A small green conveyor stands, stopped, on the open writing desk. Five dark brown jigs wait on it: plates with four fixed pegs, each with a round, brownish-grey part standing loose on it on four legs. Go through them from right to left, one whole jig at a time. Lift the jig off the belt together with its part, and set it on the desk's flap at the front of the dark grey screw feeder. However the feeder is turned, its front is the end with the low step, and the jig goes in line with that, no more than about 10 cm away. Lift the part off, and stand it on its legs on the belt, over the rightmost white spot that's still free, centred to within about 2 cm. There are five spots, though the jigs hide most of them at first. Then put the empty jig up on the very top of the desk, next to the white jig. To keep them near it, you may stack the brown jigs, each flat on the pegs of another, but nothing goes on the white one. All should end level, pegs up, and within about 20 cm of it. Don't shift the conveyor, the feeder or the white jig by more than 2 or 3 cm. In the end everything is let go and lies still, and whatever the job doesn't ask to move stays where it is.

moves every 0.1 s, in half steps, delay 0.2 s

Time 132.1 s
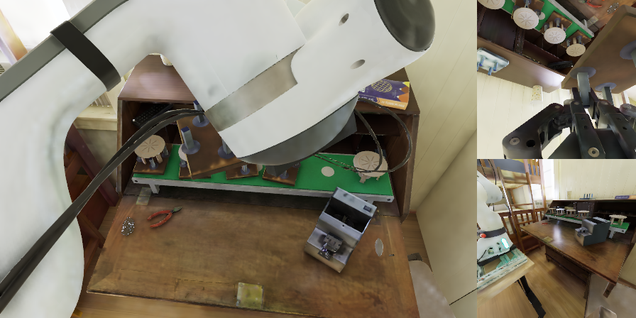C551 R490592351462574556416498445013e429577242

R478504621512508504490
R483512622512510504490
R487514620512510504490
R490520619512512504490
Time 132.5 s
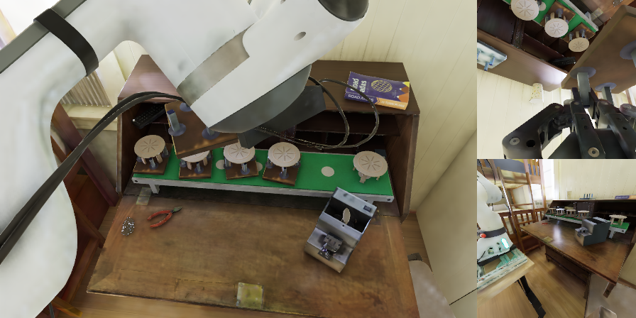C551 R483593363463575556416499446013e429577244

R490522619512512504490
R491524618513514506490
R494526617513514506490
R495528619512514504490
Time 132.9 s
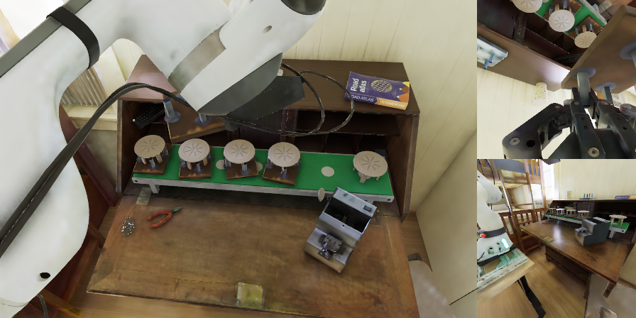C551 R479598376465575557414499448013e431576247

R498528616512514504490
R500530615512516504490
R504530618512516504490
R506530615510518503490
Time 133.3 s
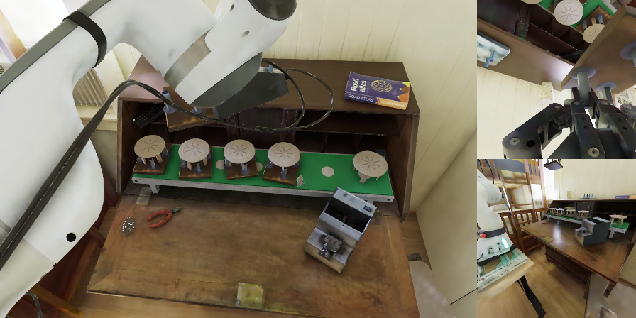C551 R476604389467574559412499452013e433576251

R509532614509518502490
R512532614509518502490
R512528614509516502490
R514526618510516503490
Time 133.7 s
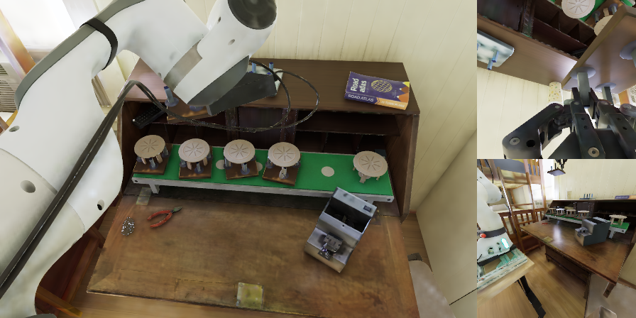C551 R474612401471574561410499457013e438575256

R515524622512518502490
R517522620512518502490
R515524622512518504490
R515522622512518504490
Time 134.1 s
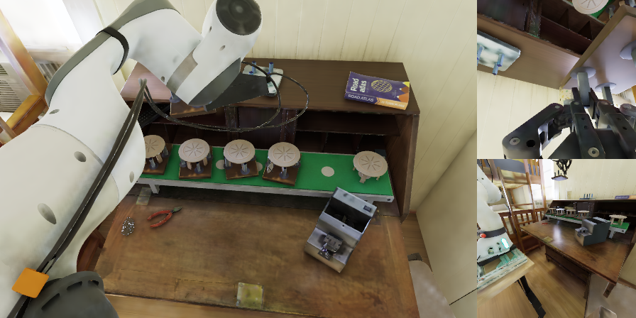C551 R474620413476574562407500464013e444576263

R516518618512516504490
R514506598512514504490
R513500590513512506490
R513494580515512504490
